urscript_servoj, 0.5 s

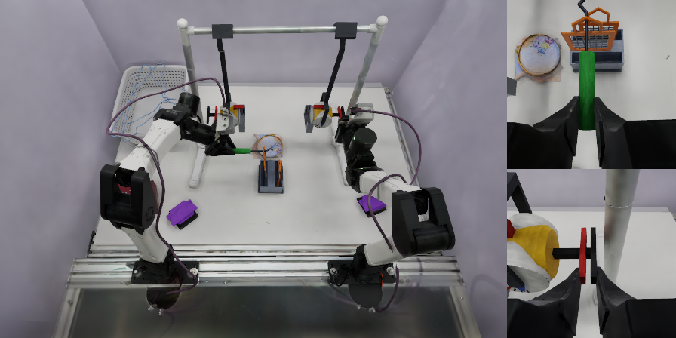R joints 8 84 38 44 8 -1, 444 -265 190, 100 0 -6, 0 -100 2, 17. L joints -13 98 82 -49 59 66, 337 96 183, 1 -88 -47, -100 1 -4, 17. Camera -177 35 956, 50 0 -87, 0 -100 0
servoj([0.1348, 1.4734, 0.6565, 0.7654, 0.1460, -0.0165]) # right
rq_move(205) # right
servoj([-0.2307, 1.7150, 1.4232, -0.8626, 1.0230, 1.1441]) # left
rq_move(206) # left

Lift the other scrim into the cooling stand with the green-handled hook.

rq_move(255) # right
servoj([-0.2299, 1.7311, 1.3851, -0.8385, 1.0800, 1.1540]) # left
rq_move(255) # left
